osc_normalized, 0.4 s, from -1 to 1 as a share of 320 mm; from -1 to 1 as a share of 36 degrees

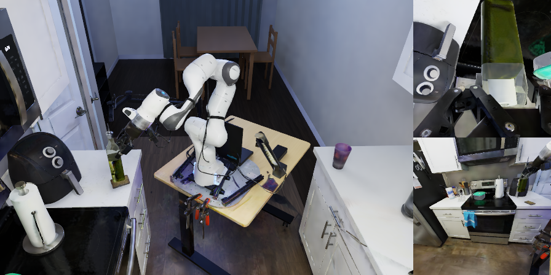R 442 -174 330, 56 -37 -74, 53 85 -1, 59. Camera 1107 802 1160, -67 -48 -56, -58 81 0

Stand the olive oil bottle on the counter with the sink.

[-0.044, 0.143, 0.241, 0.004, -0.001, 0.333, 0.58]
